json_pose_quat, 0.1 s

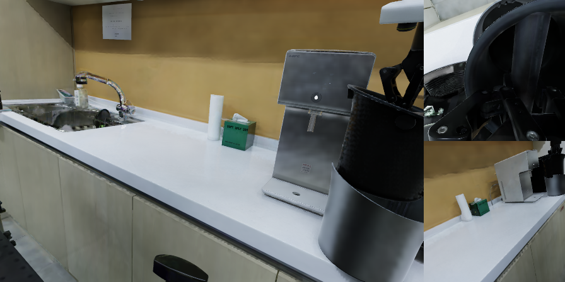R 527 -549 265, 14 -4 -99, 33 94 1, 28. Camera 45 -467 310, 82 50 -28, 55 -83 11
{"arm": {"position": [0.527, -0.549, 0.265], "rotation": [0.075, 0.166, 0.983, -0.006], "gripper": 0.028}}

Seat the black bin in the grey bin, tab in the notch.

{"arm": {"position": [0.526, -0.559, 0.212], "rotation": [0.083, 0.174, 0.981, -0.015], "gripper": 0.000}}
